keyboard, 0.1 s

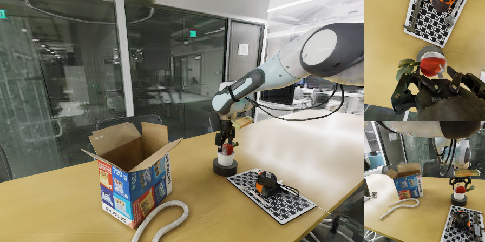R 215 407 832, 1 100 0, -71 1 -71, 88. Camera 526, -1 29 96, 100 2 0

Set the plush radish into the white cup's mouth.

> r2
